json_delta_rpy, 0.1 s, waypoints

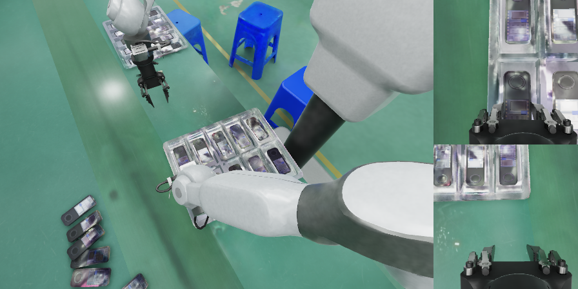R 435 -378 118, 2 21 -98, 99 -12 -1, 54. L 480 -14 22, -1 -21 -98, -99 10 -1, 46. Camera 522 177 755, -25 -40 -88, -85 52 0

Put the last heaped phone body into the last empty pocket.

{"right": {"position": {"x": -0.2, "y": 0.3, "z": 0.3}, "rotation": {"roll": 0.0, "pitch": -0.1, "yaw": -0.4}, "grip": 0.60}, "left": {"position": {"x": -1.8, "y": 0.3, "z": -0.9}, "rotation": {"roll": 0.4, "pitch": 0.1, "yaw": -0.3}, "grip": 0.65}}
